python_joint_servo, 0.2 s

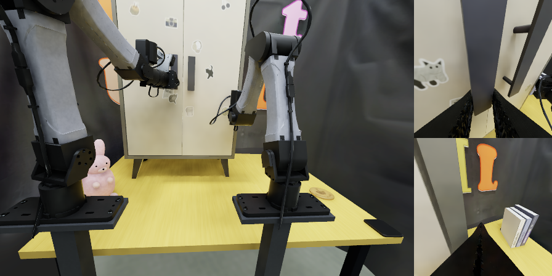R joints 4 112 48 64 30 0, 504 -280 371, 90 -44 1, -44 -90 0, 0. L joints -19 87 55 28 7 1, 454 54 487, 90 -44 -7, -44 -90 0, 29. Camera -307 -13 447, 96 -11 -26, -10 -99 5
right.servo_j([0.075, 1.955, 0.836, 1.126, 0.526, 0.006])
right.gripper.move(0.000)
left.servo_j([-0.325, 1.513, 0.965, 0.481, 0.126, 0.009])
left.gripper.move(0.029)

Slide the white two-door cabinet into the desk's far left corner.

right.servo_j([0.113, 1.964, 0.855, 1.120, 0.475, 0.002])
right.gripper.move(0.001)
left.servo_j([-0.285, 1.512, 0.957, 0.492, 0.071, 0.006])
left.gripper.move(0.000)
